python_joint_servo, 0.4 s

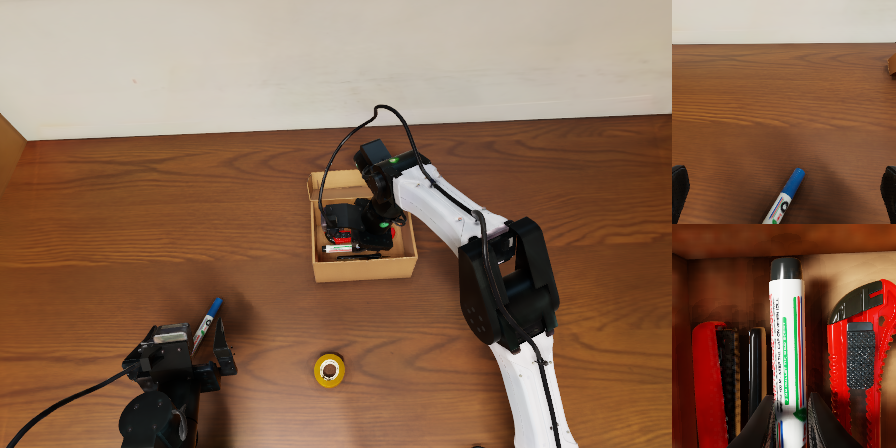R joints 23 137 113 -60 -20 -66, 424 -7 33, -6 34 -94, 100 3 -5, 14. L joints 0 2 5 -19 -4 2, 232 271 149, 96 11 -27, 9 -99 -8, 93. Camera 43 31 792, 50 0 -87, -4 -100 -2
right.servo_j([0.404, 2.391, 1.966, -1.053, -0.346, -1.151])
right.gripper.move(0.014)
left.servo_j([0.007, 0.037, 0.088, -0.340, -0.076, 0.041])
left.gripper.move(0.093)

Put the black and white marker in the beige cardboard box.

right.servo_j([0.393, 2.392, 1.924, -1.040, -0.347, -1.153])
right.gripper.move(0.000)
